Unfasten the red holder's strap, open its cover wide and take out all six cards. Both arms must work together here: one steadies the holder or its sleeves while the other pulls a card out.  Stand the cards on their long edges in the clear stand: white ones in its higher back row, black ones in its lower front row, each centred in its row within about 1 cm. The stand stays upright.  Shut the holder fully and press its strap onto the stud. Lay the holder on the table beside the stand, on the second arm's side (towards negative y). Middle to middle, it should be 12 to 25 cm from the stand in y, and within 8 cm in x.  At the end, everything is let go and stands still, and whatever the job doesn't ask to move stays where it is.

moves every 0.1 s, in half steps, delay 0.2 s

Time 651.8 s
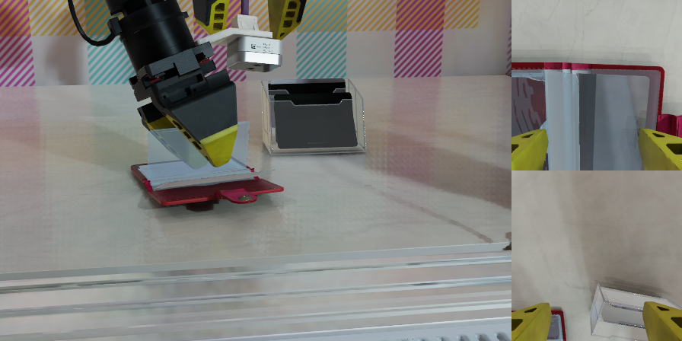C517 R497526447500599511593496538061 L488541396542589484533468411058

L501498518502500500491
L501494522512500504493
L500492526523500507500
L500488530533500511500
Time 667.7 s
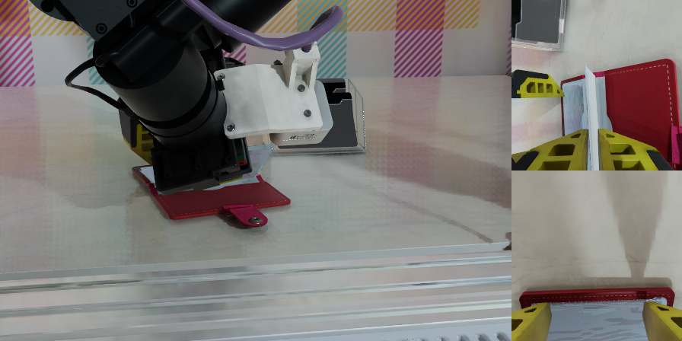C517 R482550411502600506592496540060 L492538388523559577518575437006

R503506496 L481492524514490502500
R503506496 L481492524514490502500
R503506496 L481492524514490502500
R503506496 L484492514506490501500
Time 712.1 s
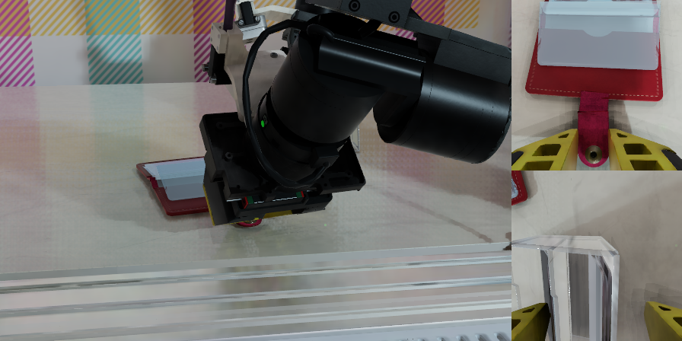C517 R511543438478595476488522597063 L499545372473568568593500537019

R506500499 L505504497
L503504496
L503504496
L503504496
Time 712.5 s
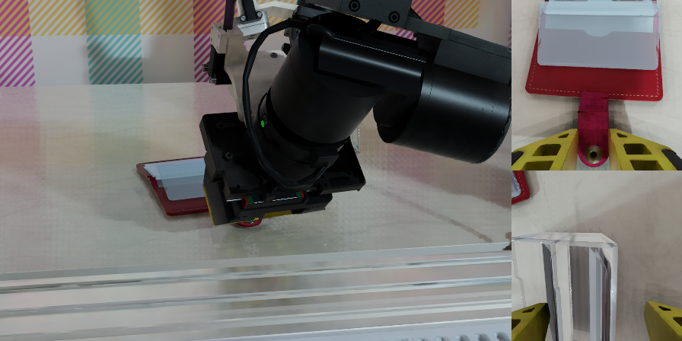C517 R511542438478594475488523597063 L499545372473568568593500537019

L503504496
L503504496
L503504496
L505504497
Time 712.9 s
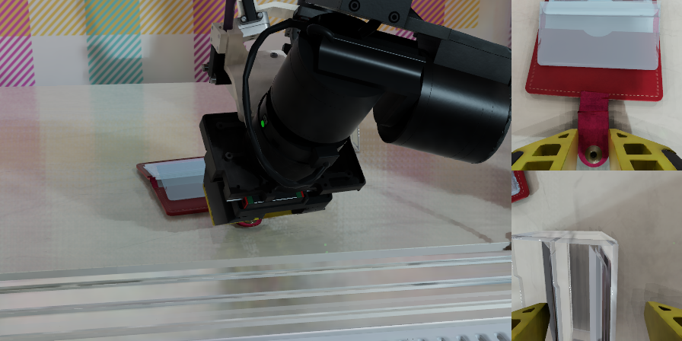C517 R512542438479595475488522597063 L499545372473568568593500537019

R497500495496504501500 L505504497
R495502491492508503500 L503504496
R495504489485510506500 L505504497
R496508487478510511500 L505504497
R496510487476510513500 L503504496
R494508487478510513500 L503504496
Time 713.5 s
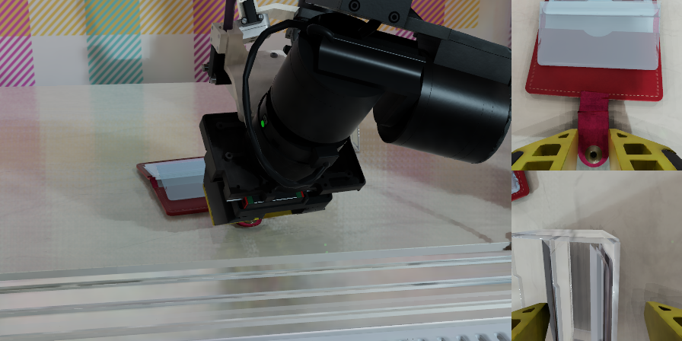C517 R512543438479594474489524596063 L499545372473568568593500537019

R491504489482506510500 L503504496
R487504492487504508500 L503504496
R487502492489502509500 L503504496
R489502492491502509500 L503504496
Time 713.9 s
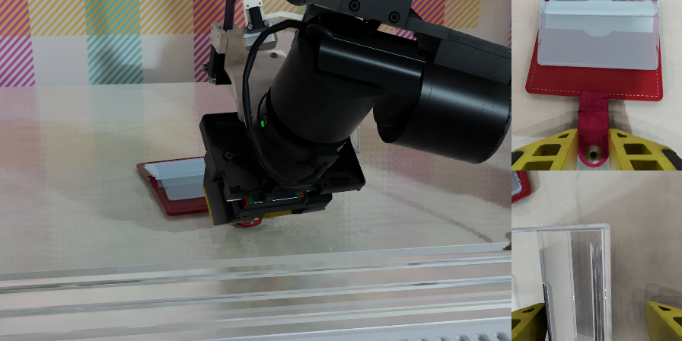C517 R513545437476591467492533594063 L499545372473568568593500537019

R489502492493502507500 L503504496
R491500495493504507500 L503504496
R491502495493504507500 L503504496
R491500495493504507500 L505504497
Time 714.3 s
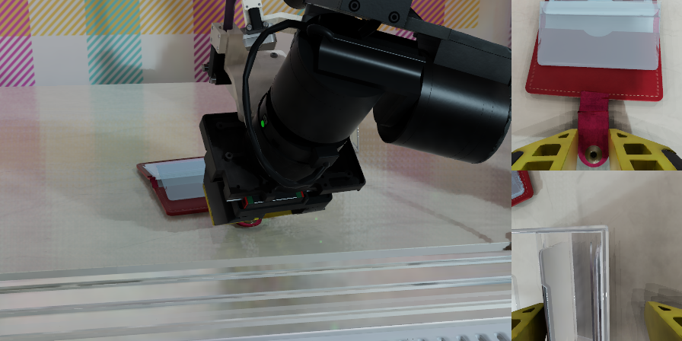C517 R513545437476591465492534594063 L499545372473568568593500537019

R491500495495502505500 L503504496
R492500497 L503504496
R494500497 L503504496
L505504497
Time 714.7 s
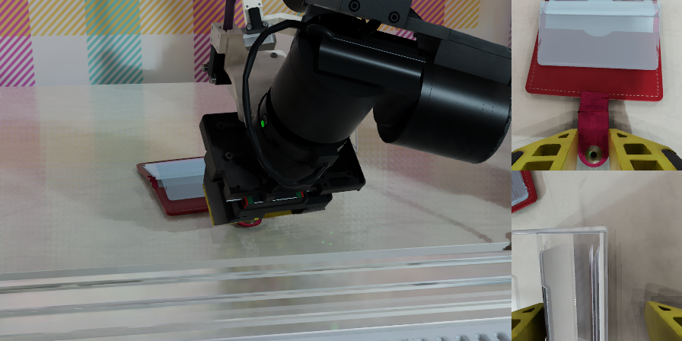C517 R512545436473589463492536593063 L499545372473568568593500537019

L505504497
L503504496
R500500502 L505504497
R499498506 L505504497
R499498508 L505504497
R499496508 L505504497
R501494506 L503504496
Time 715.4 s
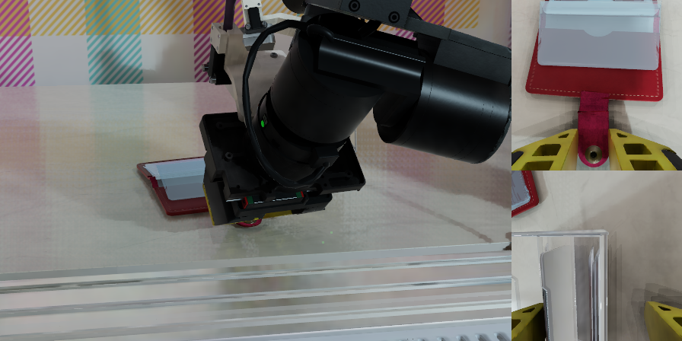C517 R511545437472589463492536593063 L499545372473568568593500537019

R501492504 L505504497
R503492505 L505504497
R503490505 L505504497
R505492505 L505504497
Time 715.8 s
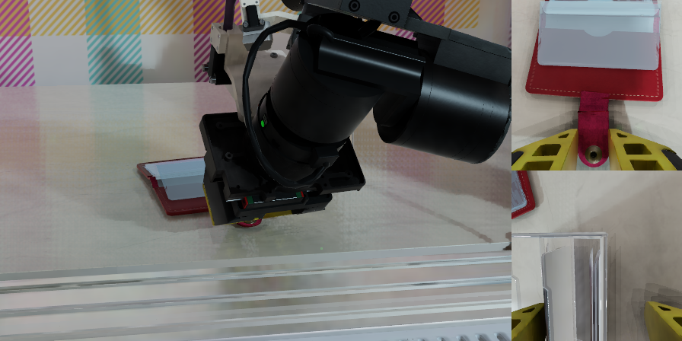C517 R510544438472589464492535593063 L499545372473568568593500537019

R505492505 L503504496
R506494501 L505504497
R508494499 L505504497
R508496499 L505504497
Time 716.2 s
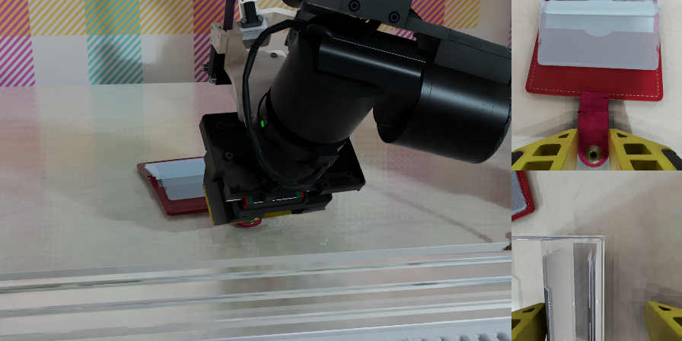C517 R510544439472589464492535593063 L499545372473568568593500537019

R508496499 L505504497
R508496499 L505504495
R508496499 L505504497
R508496499 L503504496
R506498501 L505504497
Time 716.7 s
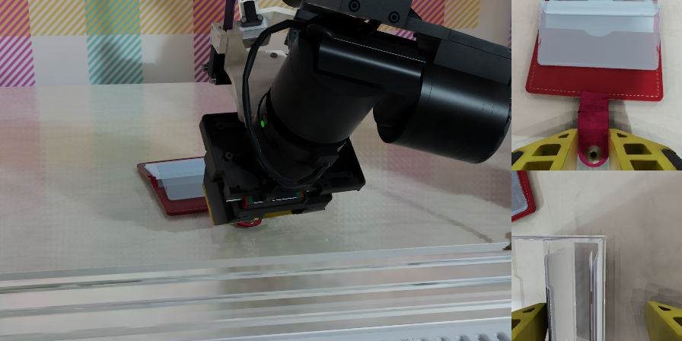C517 R510543438472589463492536593063 L499545372473568568593500537019

R504498501 L503504496
L503504496
L505504497
L505504497
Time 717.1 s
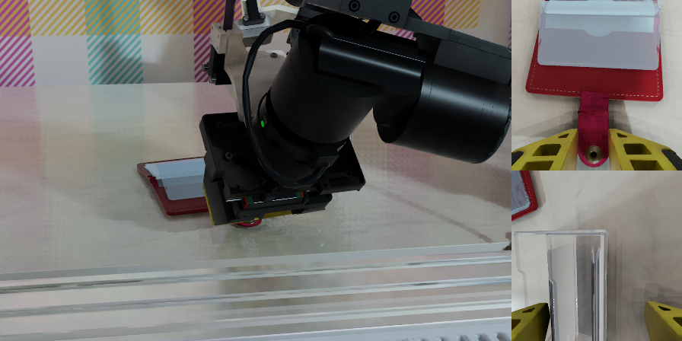C517 R511543439472589463492536593063 L499545372473568568593500537019

R502496500 L503504496
R502492500 L505504495
R502482502 L505504497
R501472506 L505504497
R501464508 L503504496
R503462508 L505504497
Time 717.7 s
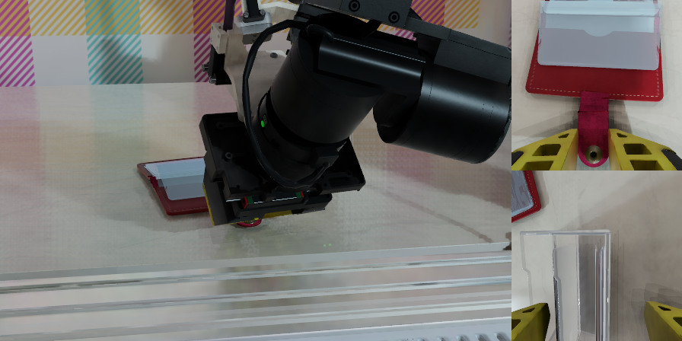C517 R510541439472589464492536593063 L499545372473568568593500537019

R505462505 L505504497
R508462501495500495500 L505504497
R514474486489500492500 L503504496
R520484474483500490500 L505504497
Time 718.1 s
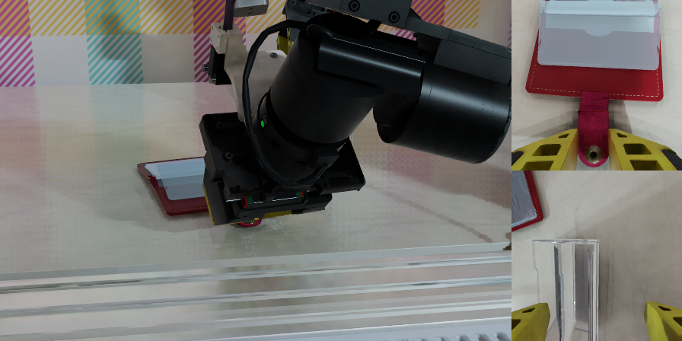C517 R508535444469590468491530595063 L499545372473568568593500537019

R518488472483500490500 L505504497
R518488472483500490500 L505504497
R518488474485500490500 L505504497
R518488474485500490500 L505504497
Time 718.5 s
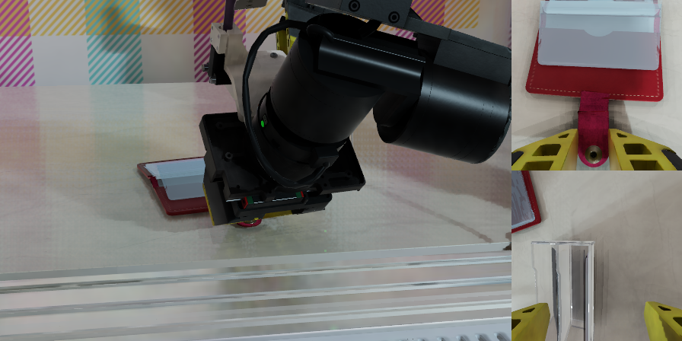C517 R508534444469590469491529595063 L499545372473568568593500537019

R518488474485500490500 L505504497
R518488474485500490500 L503504496
R516488474485500492500 L505504497
R516488474483500492500 L505504497
R516488474483500492500 L505504497
R514488474483500492500 L505504497
R514488474483500492500 L505504497
R514488472483500492500 L505504497
R514488474483500492500 L503504496
R514488474483500492500 L505504497
R514488472483500492500 L505504497
R514488472483500492500 L503504496
R514488472483500492500 L505504497
R514488472483500492500 L503504496
R514488472483500492500 L505504497
R514488472483500492500 L505504497
R514488474483500492500 L505504497
R514488472483500492500 L503504496
R514488472483500492500 L505504497
R510482469497500495483 L505504497
R507474467506502499483 L505504497
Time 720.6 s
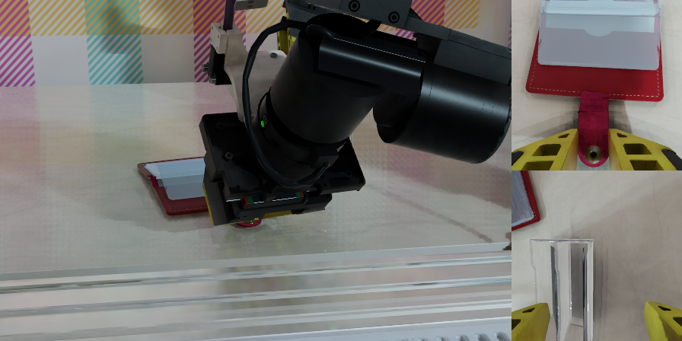C517 R509534444469590470491529595063 L499545372473568568593500537019

R500468468516502502491 L505504497
R483470492533502509500 L505504497
R447490507540494516489 L505504497
R410510510544488518489 L505504497
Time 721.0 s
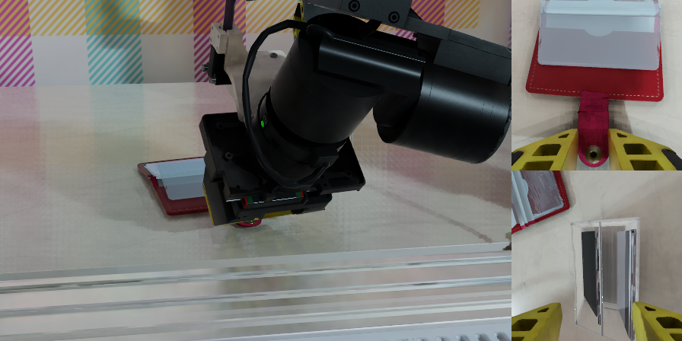C517 R514528436473590466494534594046 L499545372473568568593500537019

R408522525540488518495 L505504497
R400524520540486520500 L505504497
R400516520541486522500 L505504497
R414512526539490522500 L505504497
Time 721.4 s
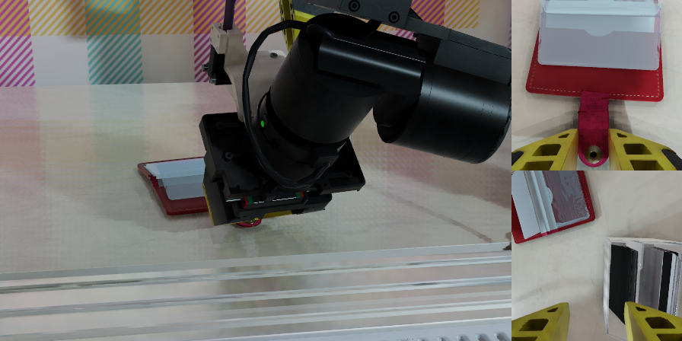C517 R507526428474592471488527596036 L499545372473568568593500537019

R407518517529488520500 L505504497
R402530506518488519500 L505504495
R406538505514488516500 L505504495
R397550498508486515500 L503504496
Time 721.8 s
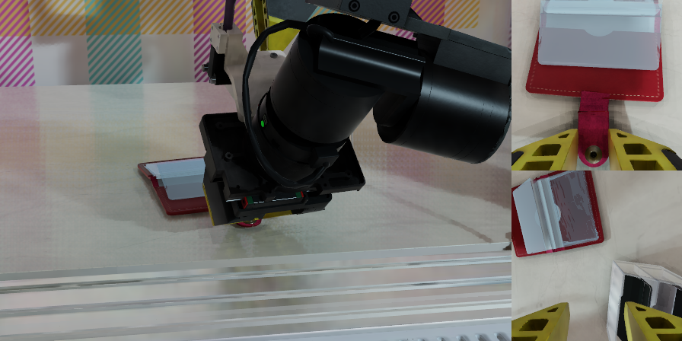C517 R502526424475593473484523596036 L499545372473568568593500537019

R394564489500486514500 L505504497
R401570486494488511500 L505504497
R416576480490490511500 L505504497
R430572484490492513500 L505504497
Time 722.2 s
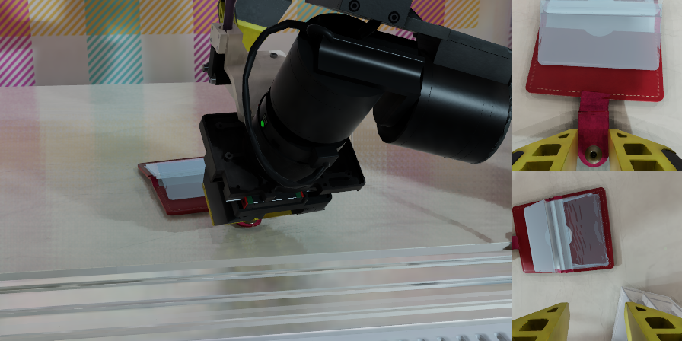C517 R494527418477593471477524594036 L499545372473568568593500537019

R439570489490494513500 L505504497
R443562500496496516500 L505504497
R441560500498494516500 L505504497
R441558500498494516500 L505504497
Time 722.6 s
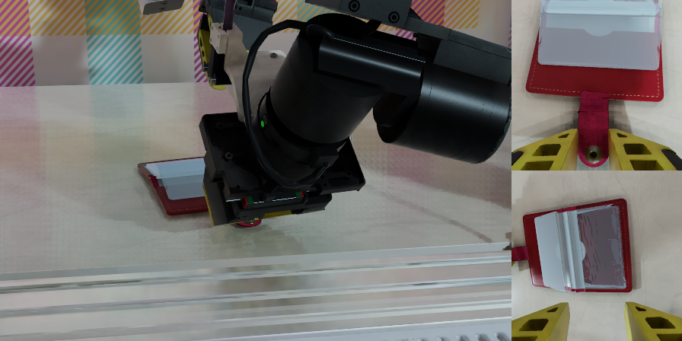C517 R491533413481590462475533591036 L499545372473568568593500537019

R442560498498494516500 L505504497
R444562498498494516500 L505504497
R446560498498494516500 L505504497
R446560498498494516500 L505504497
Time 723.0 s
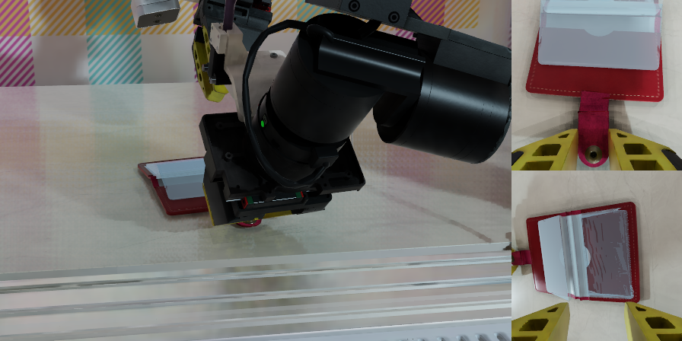C517 R490535411482589459475536590036 L499545372473568568593500537019

R446562498498494516500 L505504497
R447558503500494516500 L505504497
R447552507501496518500 L505504497
R448548509503496519500 L505504497
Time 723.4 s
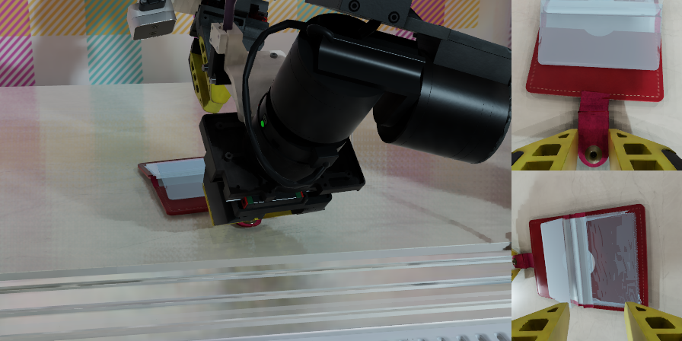C517 R489536409483588456475540588036 L499545372473568568593500537019

R448548511505496519500 L505504497
R450548511505496519500 L505504497
R450548511506496517500 L505504497
R452544513508496517500 L505504497
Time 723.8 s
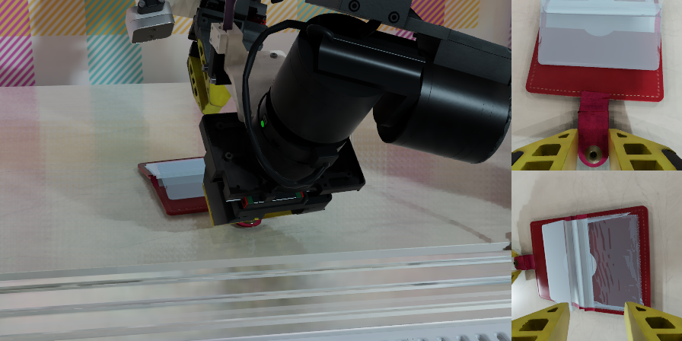C517 R489537408483588455475541588036 L499545372473568568593500537019

R457534520510496518500 L505504497
R462518527513498520500 L505504497
R468508530514500518500 L505504497
R474506527512498516500 L505504497
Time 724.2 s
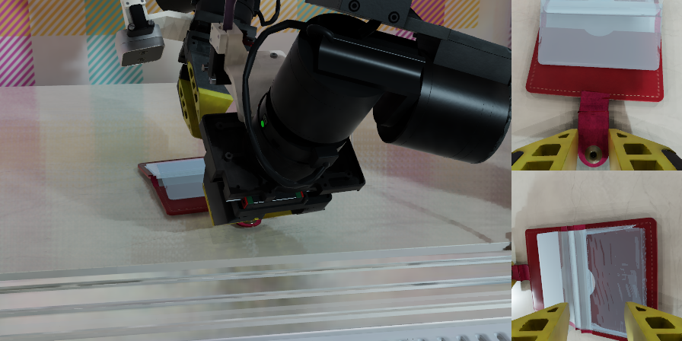C517 R486542406484586452473543586036 L499545372473568568593500537019

R481504522510498512500 L505504497
R488502516507500507500 L505504497
R492500511505500505500 L505504497
R497500508 L505504497
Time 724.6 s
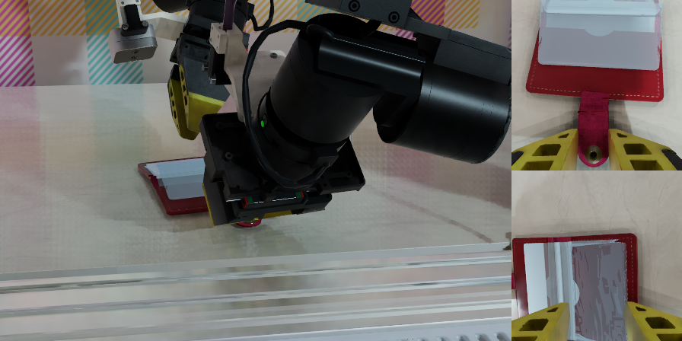C517 R483543409478587455470538588036 L499545372473568568593500537019

R501498504 L505504497
L505504497
L505504497
L505504497
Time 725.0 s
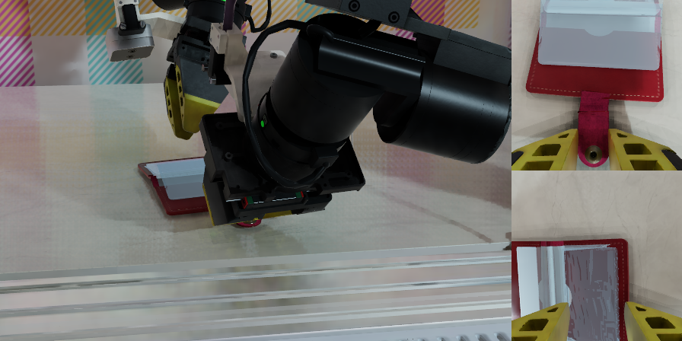C517 R482543410477587456469536588036 L499545372473568568593500537019

L505504497
L505504497
L505504497
L505504495
L505504497
L505504497
L505504497
R500506502498500498500 L505504497
R497512506496500497500 L505504497
R497520506 L505504497
R500528502495500495500 L505504497
R506534497493500493500 L505504497
R507534495495500495500 L505504497
R505532497 L505504497
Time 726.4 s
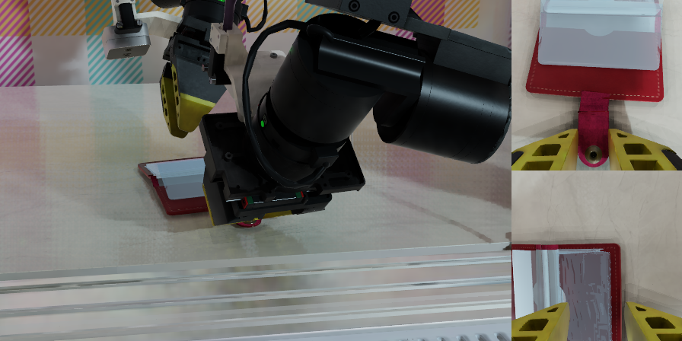C517 R481544411477587457469535588036 L499545372473568568593500537019

R505528497 L505504497
R505530495 L505504497
R505530495 L505504497
R505530493 L505504497
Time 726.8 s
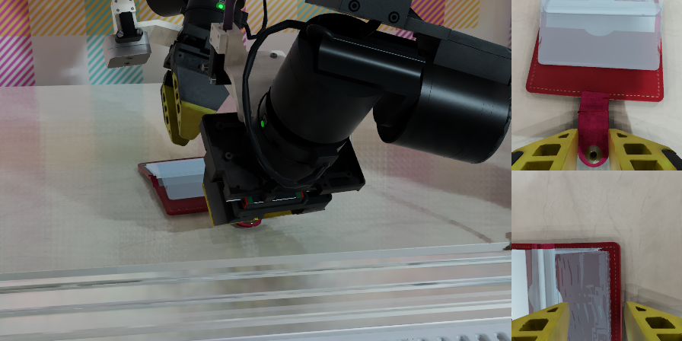C517 R481545410477587456469536588036 L499545372473568568593500537019

R503526494 L505504497
R503522494 L505504497
R500518498 L505504497
R503518496 L505504497
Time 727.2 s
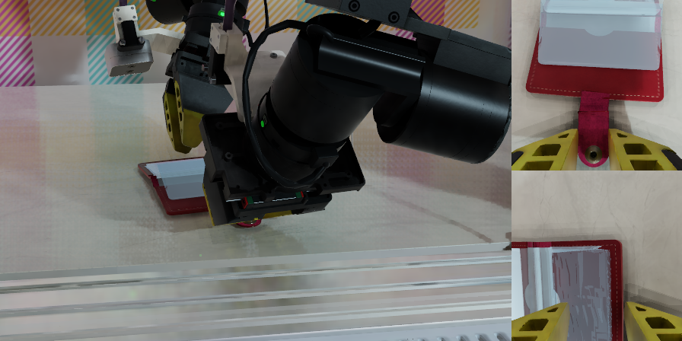C517 R482547410478587456469537588036 L499545372473568568593500537019

R503518496 L505504497
R503518496 L505504497
R501514496 L505504497
R500512498 L505504497
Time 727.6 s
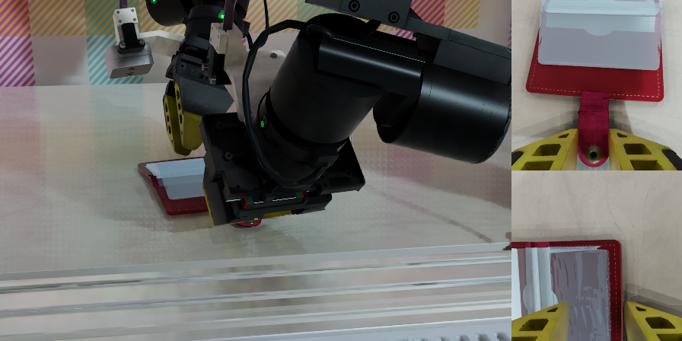C517 R482548410478587456469537588036 L499545372473568568593500537019

R500510498 L505504497
R502508498 L505504497
R503506496 L505504497
R500506498 L505504497
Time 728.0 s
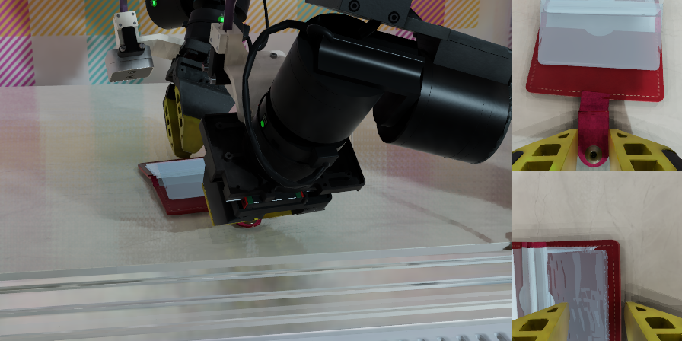C517 R482548410478587456469537588036 L499545372473568568593500537019

R501506496 L505504497
R500506498 L505504497
R502506498 L505504497
R502506498 L505504497
R502502498 L505504497
R503500496 L505504497
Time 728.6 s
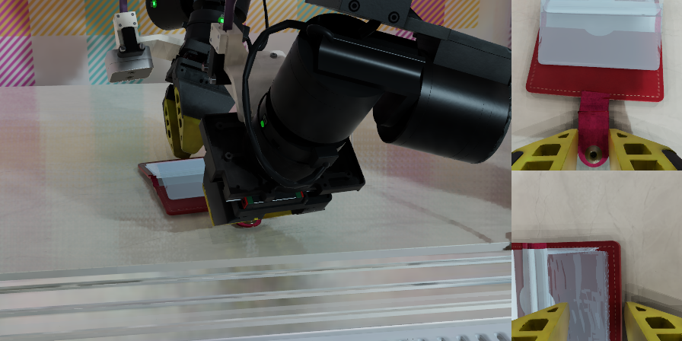C517 R482548410477587455469537588036 L499545372473568568593500537019

R505500495 L505504497
R505500493 L505504497
R507498493 L505504497
R507496493 L505504497
R509492493 L505504497
R509488491 L505504497
R510482489 L505504497
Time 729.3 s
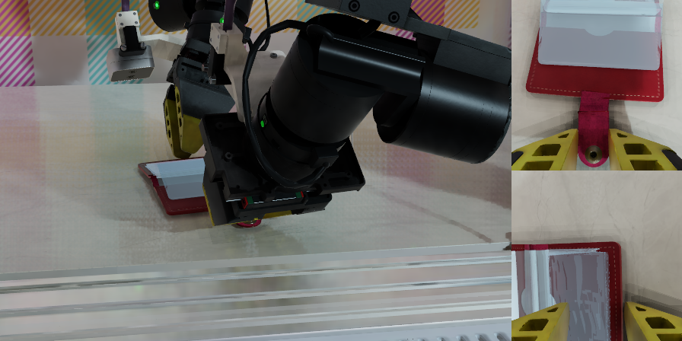C517 R481548410476585454470538587036 L499545372473568568593500537019

R512476490 L505504497
R512470488 L505504497
R512462486 L505504497
R512462486 L505504497
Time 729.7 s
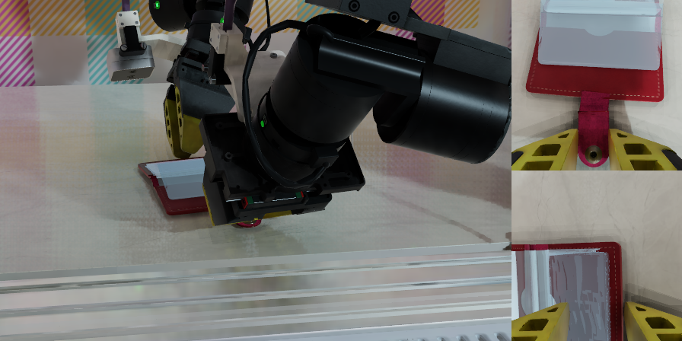C517 R481548410475586454469538587036 L499545372473568568593500537019

R512464486 L505504497
R512464486503498494500 L505504497
R512464486503498494500 L505504497
R512464486 L505504497
R512464486503500494500 L505504497
R512464486 L505504497
R510466489 L505504497
R503472496 L505504497
R502484500 L505504497
